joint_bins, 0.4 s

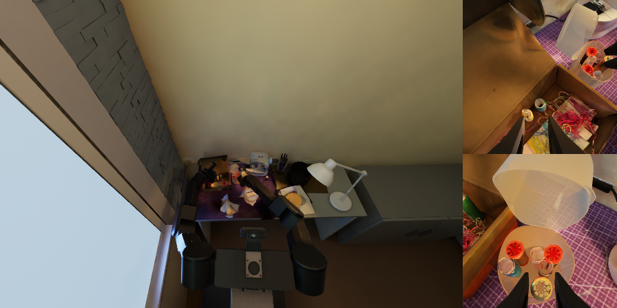R joints -48 7 57 -59 -43 -2 36, 611 42 65, 59 48 -64, 63 -78 0, 23. L joints 37 -24 -15 69 36 -33 -54, 601 209 123, 60 -47 -65, -62 -79 -1, 21. Camera -95 61 1216, 63 3 -78, 3 -100 -2

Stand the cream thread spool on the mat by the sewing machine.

128 128 128 129 128 130 126 34 128 128 128 128 128 128 128 54
